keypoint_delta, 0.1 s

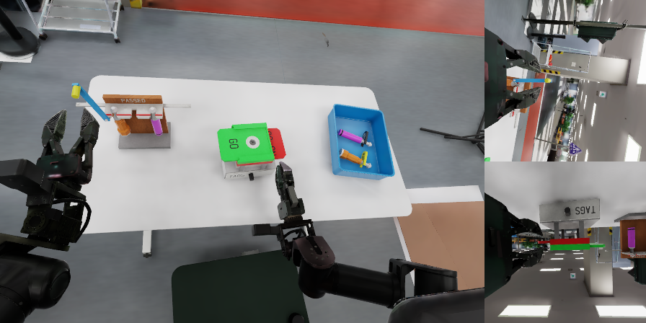R 243 733 315, -16 0 99, 0 -100 0, 29. L -289 536 328, -11 3 99, 98 -16 12, 41. Camera 850, 15 91 40, 99 -16 0

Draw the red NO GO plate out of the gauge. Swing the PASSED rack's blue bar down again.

R500500500500505500500496500 L500495499505495501496497500
